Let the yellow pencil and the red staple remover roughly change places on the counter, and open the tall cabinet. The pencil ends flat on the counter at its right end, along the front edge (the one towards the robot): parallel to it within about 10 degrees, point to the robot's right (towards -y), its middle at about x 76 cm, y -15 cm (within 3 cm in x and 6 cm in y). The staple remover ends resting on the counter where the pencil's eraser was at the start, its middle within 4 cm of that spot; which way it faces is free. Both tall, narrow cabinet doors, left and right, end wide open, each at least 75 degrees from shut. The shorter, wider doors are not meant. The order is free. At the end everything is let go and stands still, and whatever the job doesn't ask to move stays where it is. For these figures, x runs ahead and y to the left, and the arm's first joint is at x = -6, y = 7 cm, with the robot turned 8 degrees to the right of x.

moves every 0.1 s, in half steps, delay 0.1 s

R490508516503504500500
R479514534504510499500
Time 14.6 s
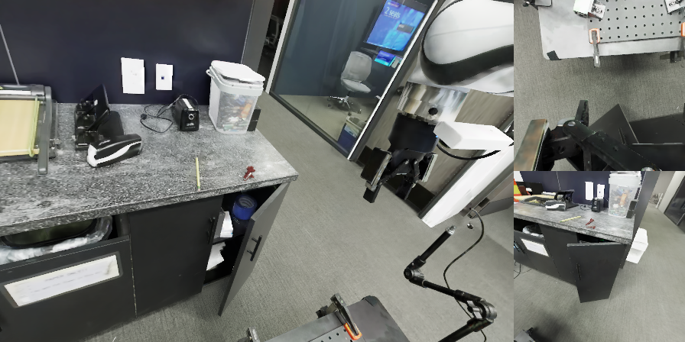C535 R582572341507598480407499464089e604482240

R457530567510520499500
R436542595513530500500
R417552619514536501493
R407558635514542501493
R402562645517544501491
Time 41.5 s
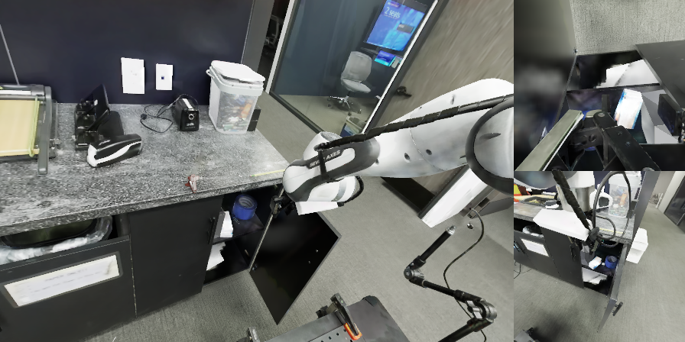C535 R554654402491598515410498456051e588517307

R328562482532492513500
R330562484532492513500
R336560489530490511500
R341556495529490510500
R371544502525492508495
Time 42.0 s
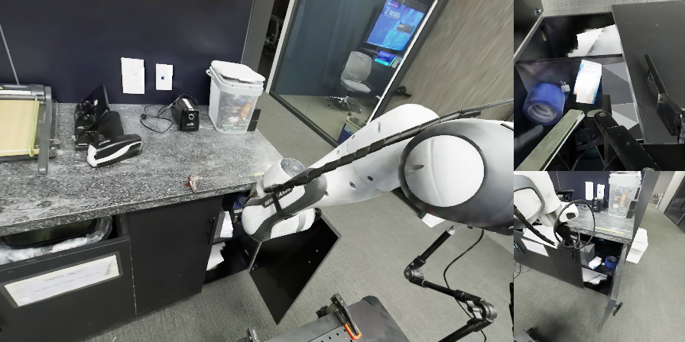C535 R523665399481593532412498453050e573527308

R397534505521492506495
R438518507514494504500
R468504509510496502500
R485496507506498500500
R491492502
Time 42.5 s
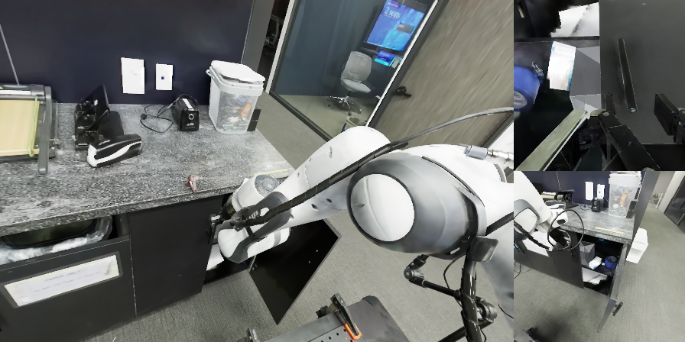C535 R509672399477589539413499451044e563537308

R489492496
R488494492
R488496492
R492496491
R498498494
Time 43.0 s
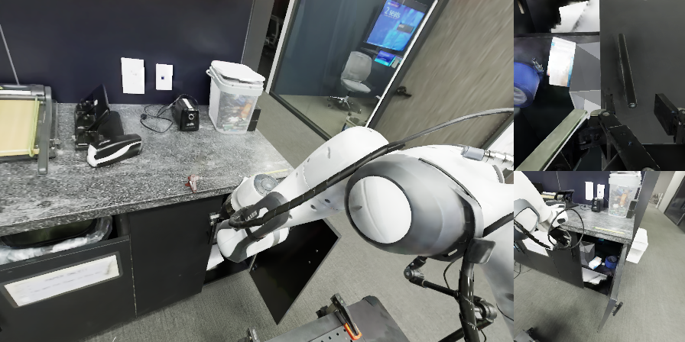C535 R507671400477588540413500450044e562537308

R502498496
R506498498
R506498498
R505500496
R503500495
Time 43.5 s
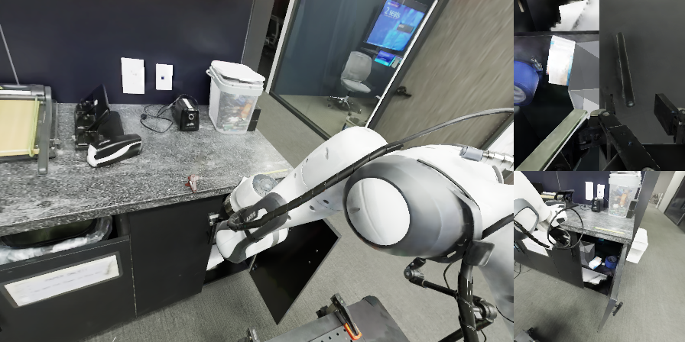C535 R507671400477588541413500450044e561537307

R502498496
R502498496
R502496499
R502496499
R502496499
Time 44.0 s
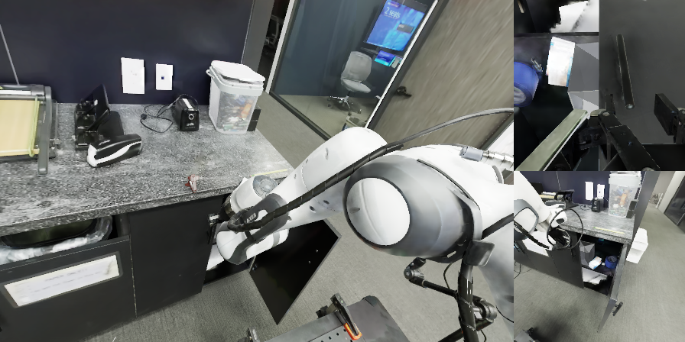C535 R507671399477588541413500450044e561537307

R502496499
R502496499
hold
hold
hold
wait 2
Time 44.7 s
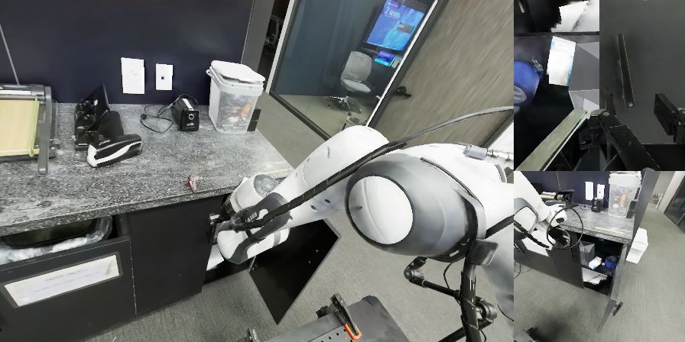C535 R508670399477588541413500450044e561537307

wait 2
R491516511
R484530521
R474546535
R466562547
R463570552
R463572555
R469558544501500502493
R477542535501500502493
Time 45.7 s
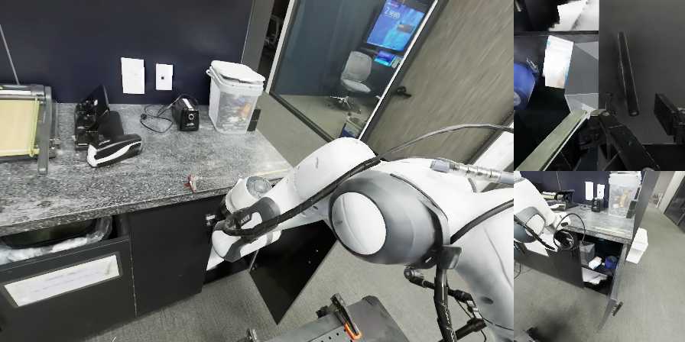C535 R505677404477589540414501450044e560545309

R484528524501500502495
R486518517
R488514513500500500462
R489514512500500500462
R491512511500500500462
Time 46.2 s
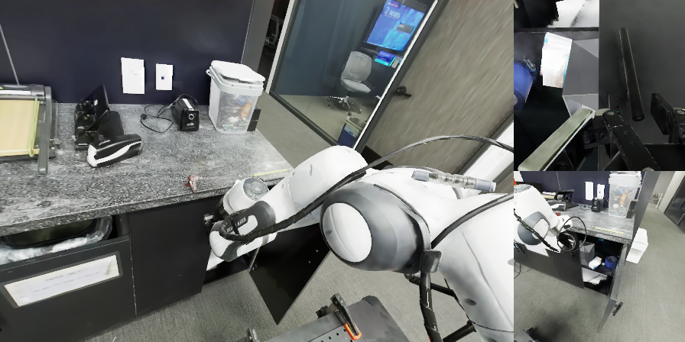C535 R503680406477588541413501450033e560550310

R491510508500500500471
R494506505500500500481
R498504504500500500487
R506504482499506498487
R512504458497512500487
R524504414493526498490
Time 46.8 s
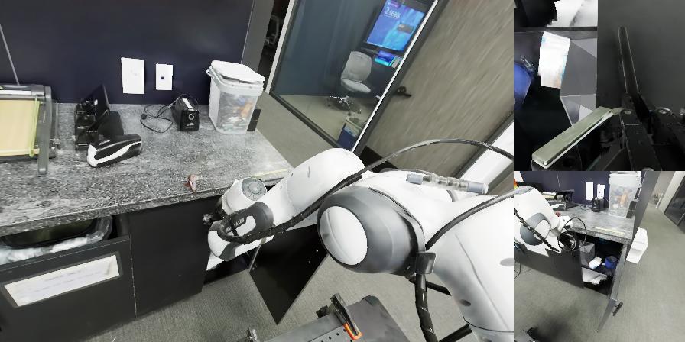C535 R502681407477588541413500450013e559551309

R535506368491536495490
R538506324486542493490
R534506291482546491490
R521506276478544492490
R506506271478542492490
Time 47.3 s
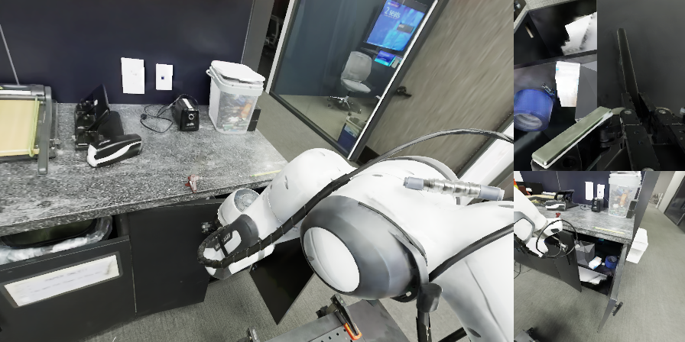C535 R507681393487590543404500471013e549544301

R492506298481534495490
R500500500500500500490
R500500500500500500490
R500498516
R501498510
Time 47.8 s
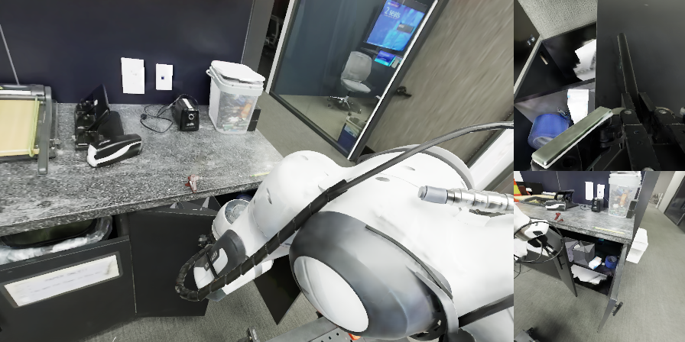C535 R508681381492591540402500480013e543539292

R501498504
hold
hold
R500498503500498500522
R501498502500498500522
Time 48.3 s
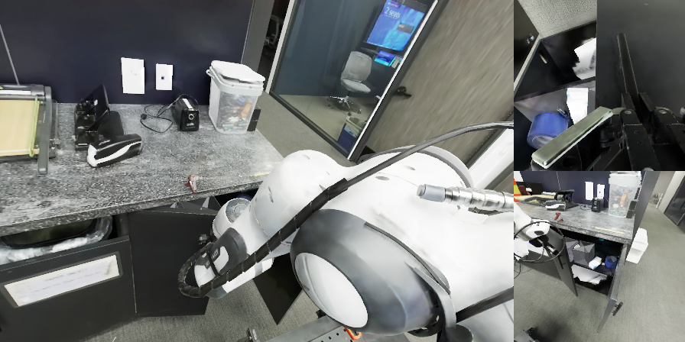C535 R508681382492591540402500480013e543539293

R501498502500498500522
R504498502500498500515
R506478495502500499505
R507460489
R507420481497502503500
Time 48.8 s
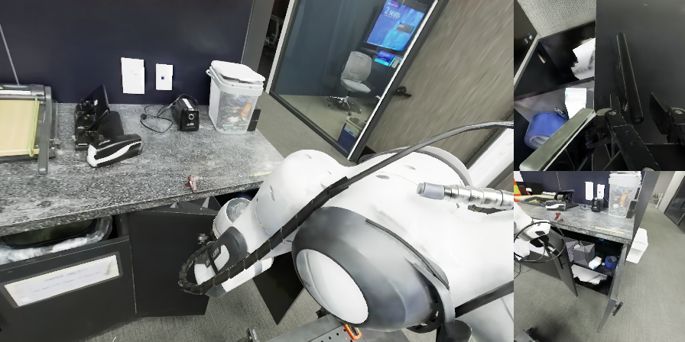C535 R508681382491591540402500478035e544538294

R511384473493502504500
R517348470484504509500
R521326469473506512500
R525316477466506516500
R528312484464506517500
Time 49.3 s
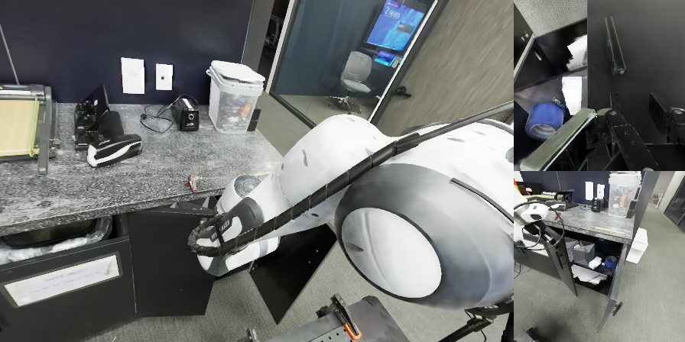C535 R506663383487593535402494481034e551526293

R523362515467504517490
R515416540472504516490
R502474561476502515483
R489514580479502512492
R479532575482502510489
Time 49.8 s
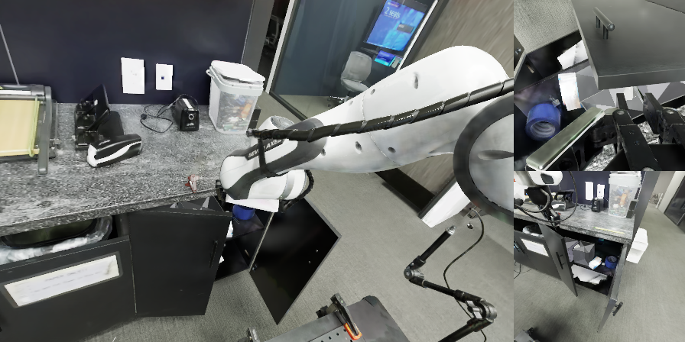C535 R510640392478596519403481484020e569513296

R473538567486502509500
R472532542490502506500
R476524521494502505500
R480514504495502504500
R485508494
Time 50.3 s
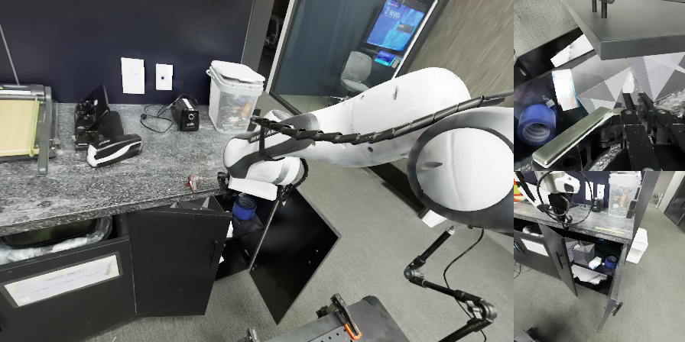C535 R508644402475596514404477486012e570521304

R489506491
R494504490
R496506493
R498504494
R497504497
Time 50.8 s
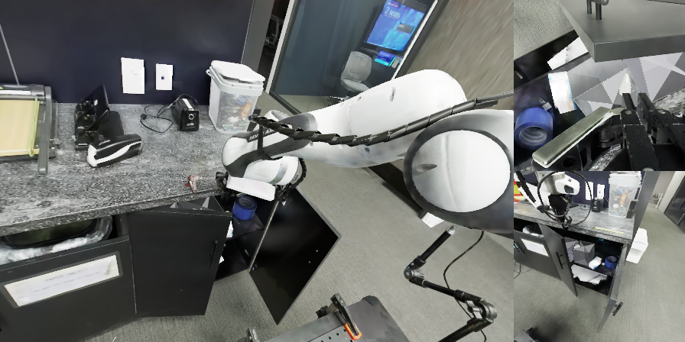C535 R507645402474596513404475487012e570522304

hold
hold
hold
hold
hold
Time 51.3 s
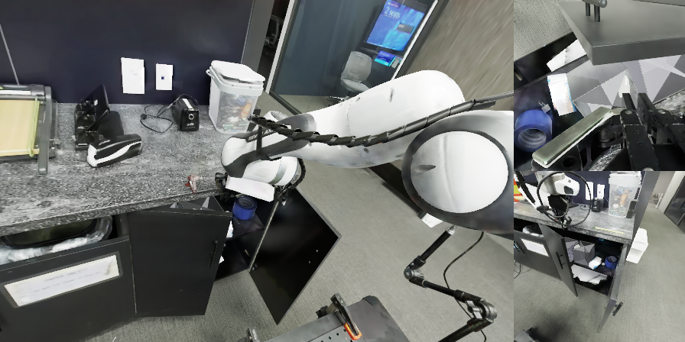C535 R506645401474596512404475487012e570523304

hold
R504500502
R504520502
R503542500
R501568502
R500586503
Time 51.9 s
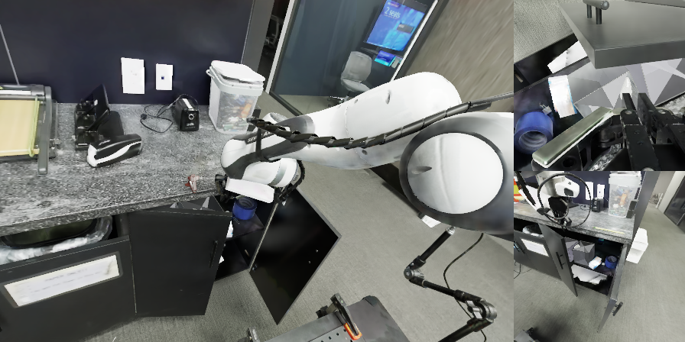C535 R507648401474596512404476487012e569524305

R496580501
R492568494
R489540481
R486516468503500503500
R484500438497502505500
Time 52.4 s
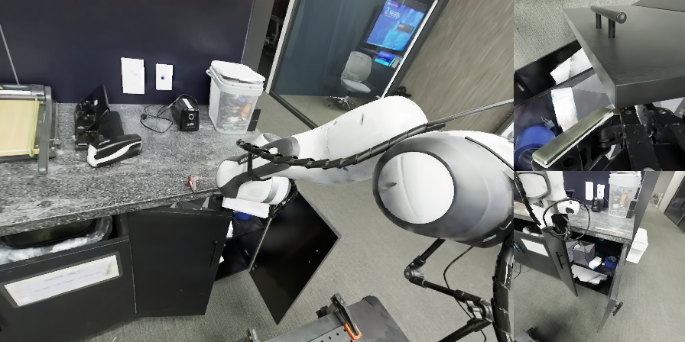C535 R507661399475596511404477487012e567530307

R485492408492504506500
R479492376485506507500
R473492350482506510500
R456492333478508511500
R440492326476508512500
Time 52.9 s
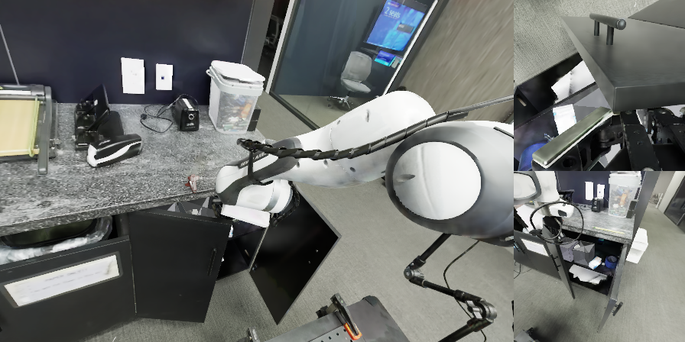C535 R508662388474596507404475492012e567526305

R416492325472510513500
R400490331470510514500
R413490343468514511500
R426486356468514509500
R440482376470514507500
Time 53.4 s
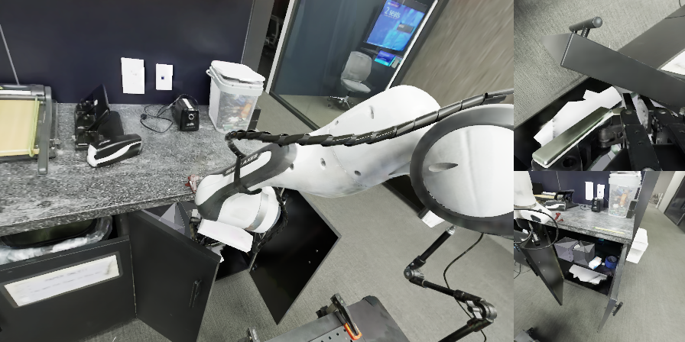C535 R493663362466594492406466501012e567522302

R450480391474514506500
R457480405477512504500
R463482416480512504500
R472478427481510503500
R480474433483510501500
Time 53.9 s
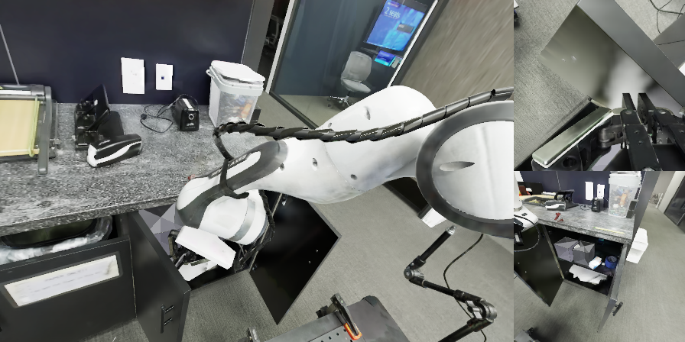C535 R482663346461590481408462511012e565521300

R513446463487508500511
R548416491492506499511
R569382510494506500535
R581358518496504498526
R574368511497504497536
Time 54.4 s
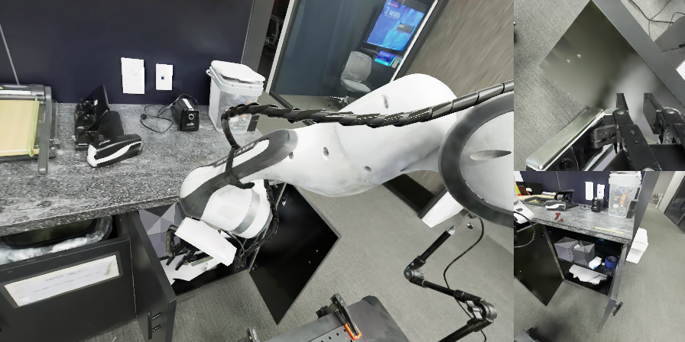C535 R483654344459588477409461516028e568517298

R564390498499502496528
R548432486498502494519
R536468478498502494510
R528490477498504494500
R524498479498504494500
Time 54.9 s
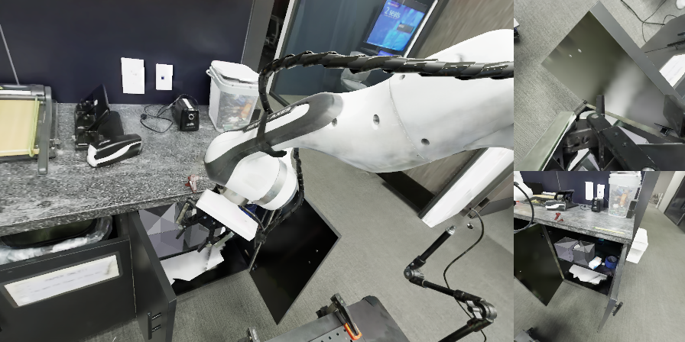C535 R489639347458587476410460515060e575506293

R523496484498504494500
R519494489499504496500
R518492490
R513490494
R507492496
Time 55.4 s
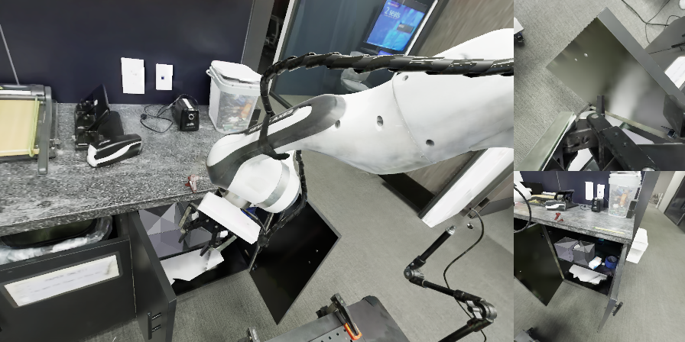C535 R491639346459588475409462517060e575506292

R503496497
hold
R498504501
R497504503
R497504505
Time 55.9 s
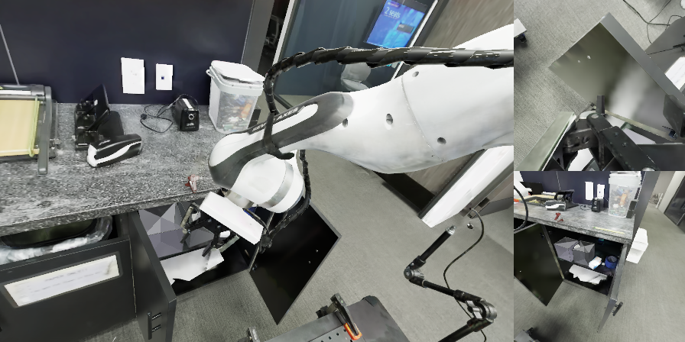C535 R492638344459588476409463517060e576504291

R497504505
R497504505
R497504503
R497504503
R497504503
R497504503
R497504503
R497504503
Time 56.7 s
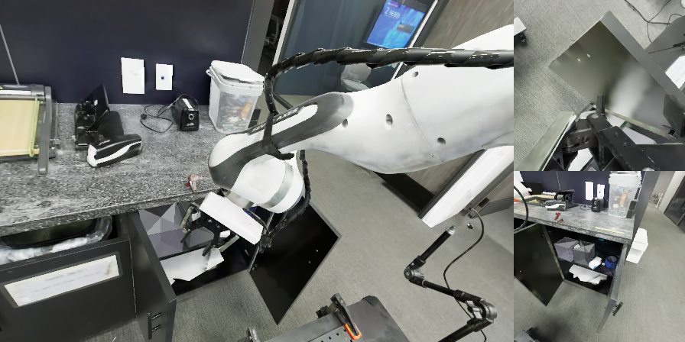C535 R492638345459588476409463517060e576504291

R497502503
R497500503
R497498503
R497498503
hold
hold
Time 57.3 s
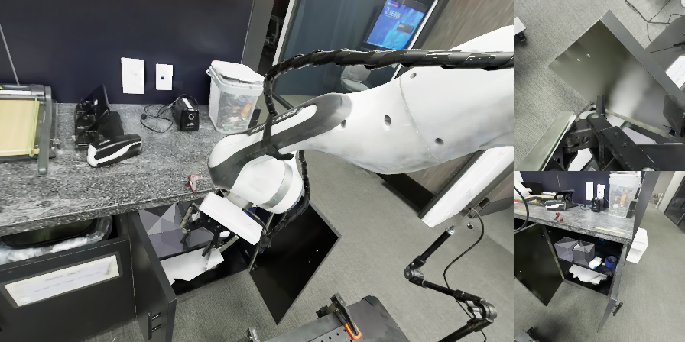C535 R492638345459588476409463517060e576504291

hold
hold
hold
hold
hold
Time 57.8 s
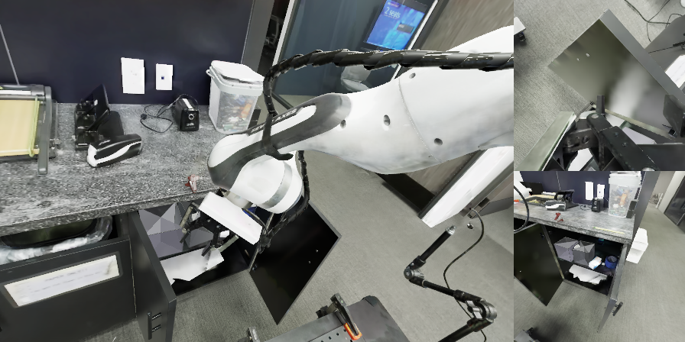C535 R492638345459588476409462517060e576505291

hold
hold
hold
hold
hold
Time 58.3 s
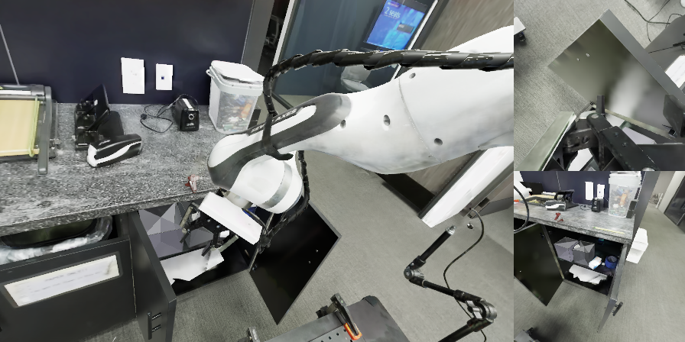C535 R492638345459588476409462517060e576505291

hold
hold
hold
hold
hold
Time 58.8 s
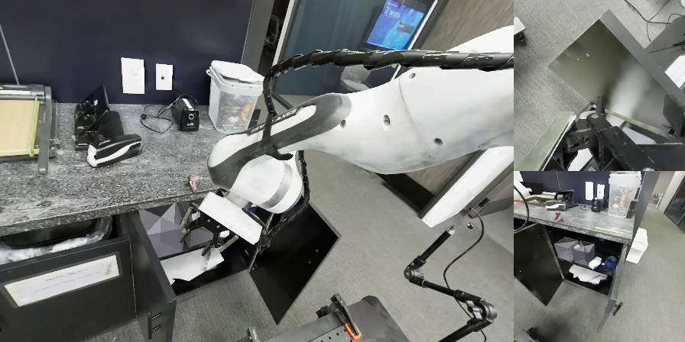C535 R492638345459588476409462517060e576505291

done
